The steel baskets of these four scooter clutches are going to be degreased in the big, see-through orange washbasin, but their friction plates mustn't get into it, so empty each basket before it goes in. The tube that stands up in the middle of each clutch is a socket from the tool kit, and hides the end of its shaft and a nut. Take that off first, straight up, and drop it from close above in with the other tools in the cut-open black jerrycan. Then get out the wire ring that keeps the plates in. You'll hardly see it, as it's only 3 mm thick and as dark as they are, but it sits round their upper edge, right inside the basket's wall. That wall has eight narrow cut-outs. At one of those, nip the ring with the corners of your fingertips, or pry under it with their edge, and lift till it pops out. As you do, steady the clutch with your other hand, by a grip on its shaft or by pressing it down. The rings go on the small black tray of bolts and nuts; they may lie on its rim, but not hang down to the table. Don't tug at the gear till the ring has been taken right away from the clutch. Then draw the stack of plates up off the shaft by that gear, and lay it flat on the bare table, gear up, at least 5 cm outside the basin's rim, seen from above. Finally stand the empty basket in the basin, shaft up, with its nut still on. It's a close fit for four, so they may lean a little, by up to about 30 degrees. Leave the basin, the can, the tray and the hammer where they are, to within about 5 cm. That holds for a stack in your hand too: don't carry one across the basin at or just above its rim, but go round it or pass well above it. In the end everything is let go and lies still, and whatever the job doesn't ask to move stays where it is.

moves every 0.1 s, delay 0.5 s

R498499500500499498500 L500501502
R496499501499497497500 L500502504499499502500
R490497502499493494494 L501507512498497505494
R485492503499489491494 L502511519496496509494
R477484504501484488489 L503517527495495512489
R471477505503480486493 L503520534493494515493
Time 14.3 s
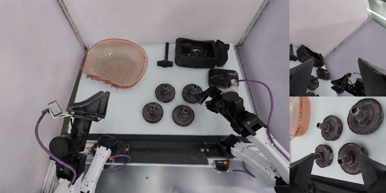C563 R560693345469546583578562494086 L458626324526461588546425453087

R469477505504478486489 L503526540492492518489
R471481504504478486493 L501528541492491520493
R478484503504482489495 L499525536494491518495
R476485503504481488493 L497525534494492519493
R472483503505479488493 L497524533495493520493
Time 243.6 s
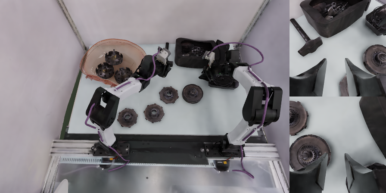C563 R573714391428557539547498588034 L526694402571527565569494428035

R501496503 L542521476500515502500
R501496503 L542522478501514502500
R501496503 L542526479500513502500
R501496503 L529527485499509502500
R501496503 L524532489499506503500
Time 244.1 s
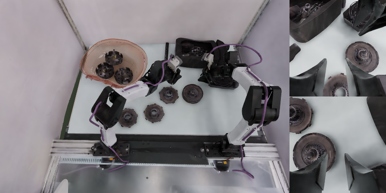C563 R572715388427558536545502589034 L542699392581528551555495416035

R501496503 L521532493499504503500
R501496503 L522531495499503503500
R501497502 L516529497499502503500
R501498501 L513528496499501503500
L511526498
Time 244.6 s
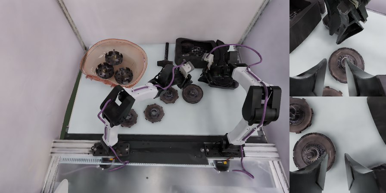C563 R572715388427558536545502589034 L558701384588526539542496409035

L511526500
L510527500499500503500
L509528499498499503500
L506525499498499503500
L507525500498499503500
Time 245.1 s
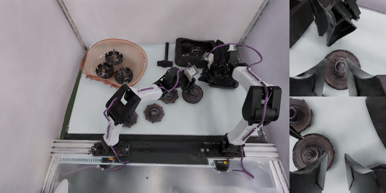C563 R572715389427558536545501589034 L564706382590526536538496408035

L507525499498499503500
L506524500498499503500
L504524499498499503500
L502523499498499503500
L501521500498499503500
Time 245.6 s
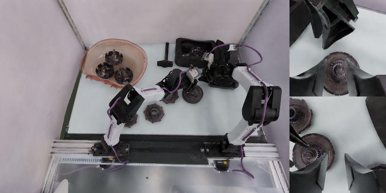C563 R572715389427558536545501589034 L567708382590525536538497407035

L501522500497499503500
L501522500497499504500
L501521500497499503500
L500514499498499502500
L500505499
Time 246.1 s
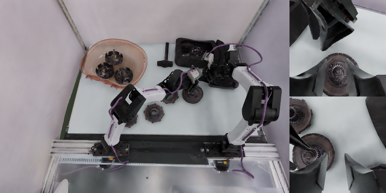C563 R572715389427558536545501589034 L568709382590525536538497407035

hold
hold
hold
R499504500 L500505499
R499508499 L500512498
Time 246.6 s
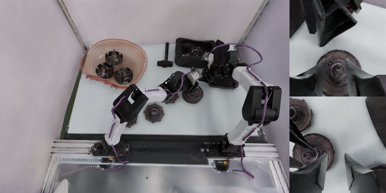C563 R572715389427558536545501589034 L569715382589528536538496408035

R498518497501500500486 L501519497
R498528496500500500486 L500528496
R497529494499500500490 L498528496
R497529494 L497524496
R497528496 L497515497
R496532494 L497510498
R496529494 L497511497
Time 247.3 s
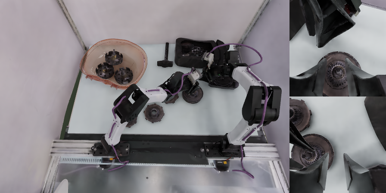C563 R572716389427557537545499589025 L570715382589526537539497408035

R496529494 L496513497499500502495
R496528494497500500500 L496514496499500503495
R496529493496500500500 L496514496498501503500
R496527493495500500500 L496514496498501503494
R497523494495500500500 L496513497498501502495
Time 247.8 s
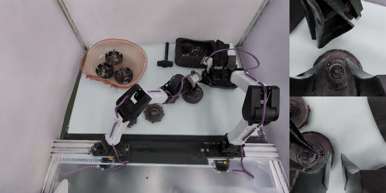C563 R572721388427557538545498589020 L570719382589526537539497408035

R497521493495500500500 L497510498
R498520493495500500500 L498505499
R498520493495500500500
R497520493495500500500 L501496500
R498519493495500500500 L501496500501500499473
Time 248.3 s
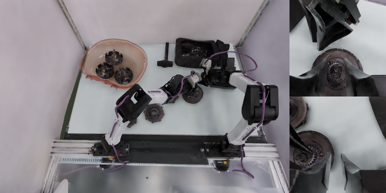C563 R571724388427556539545496589020 L570720381589527537539496408028

R498513495497501500500 L501496500501500500473
R500505498 L501496500501500500482
L500497501501500500482
R501497502 L500497501501500500482
R501497501 L500497501
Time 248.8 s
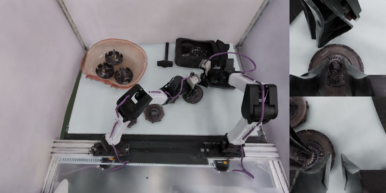C563 R571727387427557537544498590020 L569723381589529536539496408023

R500497501 L500497501
R500497500 L500498501
R500497500 L500499500
R500497500 L499501499
R500497500 L499504499
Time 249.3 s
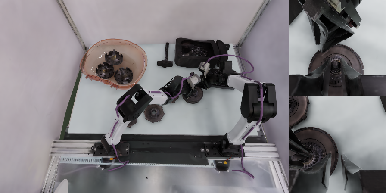C563 R570730386427558537545500589020 L569723381589529536539496408018

R500497500 L498505500
R500497500 L498506499
R500497500 L498506499
R500497500 L498506499
R500498500 L498506499
L498506499
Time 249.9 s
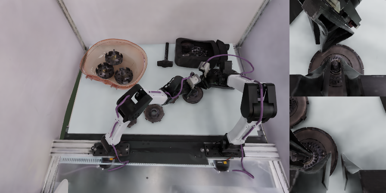C563 R570730386427558537545500589020 L569723381589529536539496408018

L499506499
L499505499
L499505500
L499505500
L499505499
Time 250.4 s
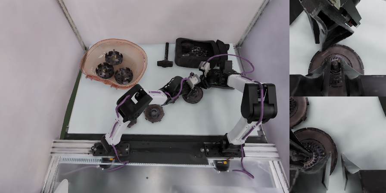C563 R570729386427557537545499589020 L569723381589528537539496408018

L499505499
L499505499
L499505500
L499505500
L499505499
R500502500 L499505499
R499503500 L499505499
R499507499 L499504500
R498510499 L499504499
R498511499 L499504499
R498512500 L499504499
R499513501 L499504499
R499514501 L499504500
R499515500 L499504500
R499516500 L499504499
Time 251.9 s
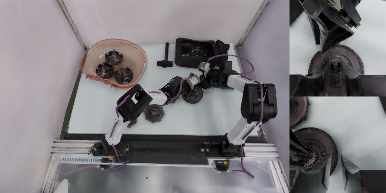C563 R570730386427557537545499589020 L569723380589527537539497408018

R500515500 L499504499
R500514500497501500500 L499504499
R500513500497501500500 L499504500
R500513500497501500500 L499504499
R500512500 L499504499
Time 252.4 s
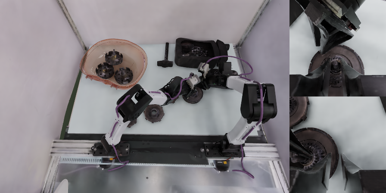C563 R570730386427557538545498589020 L569723380589527537539497408018

R500511499 L499504499
R500506499 L499503499
R501506499 L499503499
R501506498 L499503499
R501505498 L499503499
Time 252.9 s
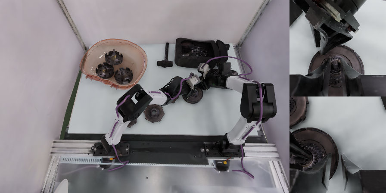C563 R569732386427557538545498589020 L569723380589527537539497408018

R501506498 L499503499
R501506498 L499503500
R501505498 L499503500
R501505498 L499503500
R501505498 L500503499
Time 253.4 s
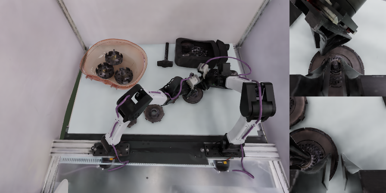C563 R569733387427557538545499589020 L569723380589527537539497408018

R501505498 L500503499
R501505497 L500503499
R502505496 L499503500
R502505496 L499503500
R502505496 L499503500
R502505496498500500480 L500503499
R502505496498500499480 L500503499
R503505498499500499488 L500503499
R504503497 L499503500
R504503497 L499503500
R504503497 L499503500
R504503497 L500503499
R504503497 L500503499
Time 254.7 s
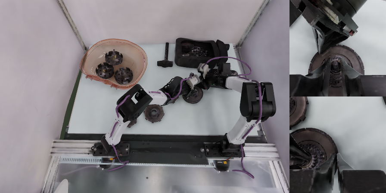C563 R569733386426556538545500589004 L569723380589527537539497408018

R503503497 L500503499
R502503496 L499503500
R502503496 L499503500
R502503496 L500503500
R502503497 L500503499
R502503497 L500503499
R502503497 L500503499
R502502497 L500503499
R502502498 L500503499
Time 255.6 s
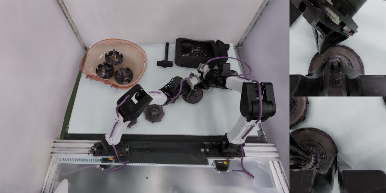C563 R569733386426556538544499590004 L569723380589527537539497408018

R502502498 L499503500
R501502498 L499503500
R501502498 L499503500
R501501498 L500503499
R501501498 L500503499
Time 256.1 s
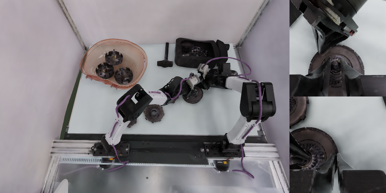C563 R569733386426556537544498590004 L569723380589527537539497408018

R501502498 L500503499
R501501498 L499503500
R501501498 L499503500
R501501498 L499503499
R501501498 L500503499
R501493499 L500503499
R502484500 L499503499
R501479501 L500503499
R500474503 L499503500
R499470505 L499503500
R498465507503500501497 L498503501498498501490
R497460510505499502497 L498503501498498501490
R495455512507499503497 L497503502498497501490
R494455513508498504496 L497502503498497501490
R492455515510498505496 L496502505498496501490
R491456516512497505496 L495502506498496501490
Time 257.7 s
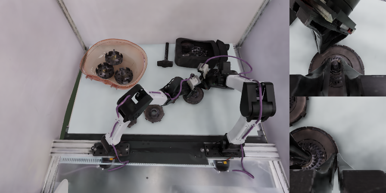C563 R570733385428561535545502589004 L570723379590526534536498407018

R491456517513497506496 L495501507498496500490
R491456517513497506496 L495501507498496500490
R491456517513497506496 L495501506499496501490
R491457517513497506496 L495501506499497501490
R491462515512497506496 L495501506499497501490
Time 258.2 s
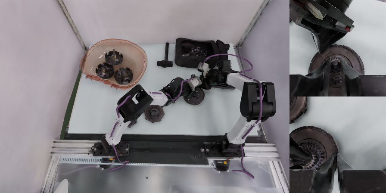C563 R572732383431565532547507588004 L571723378591526533534498406018

R492474515511497505496 L496501506499497501490
R494496509506498502496 L496501506499497501490
R496508506 L496501506500497501490
R496508506 L496501506
R497509505 L496501506
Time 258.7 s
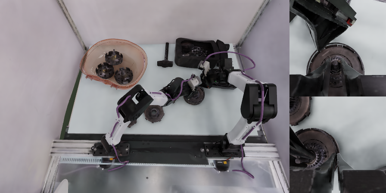C563 R571725384430562534547505588004 L571723378591526533535497406018

R500510502 L496501506
R500511498 L496501506
R501510495497500499496 L496501506
R501508494497500499496 L496501506
R501505496 L496501506
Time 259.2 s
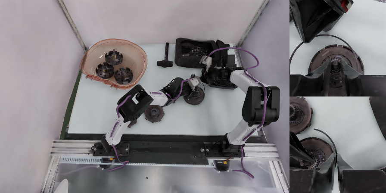C563 R570719388427557538545499589004 L571723378591526533535497406018

R501503497 L496501506
R501503497 L496501506
R501503497 L496501506
R501502498 L496501506
R501502498 L496501506
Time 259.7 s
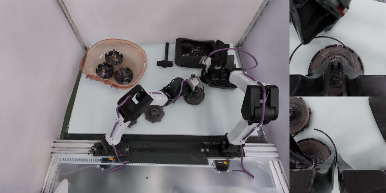C563 R570721389426556538545499589004 L571723378591526533535496406018

L496501506
L496501506
L496501506
L496501506
L498498503500498501518
L500495500500498501518
